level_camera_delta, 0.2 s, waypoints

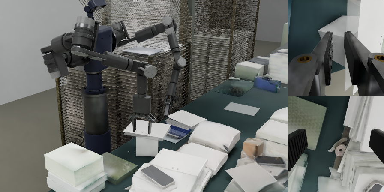R -10 708 1413, 0 100 0, 94 0 -34, 73. L 140 772 1791, -23 72 -65, -25 -69 -68, 14. Camera 951, 0 34 94, 100 0 0

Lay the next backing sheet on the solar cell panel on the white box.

done
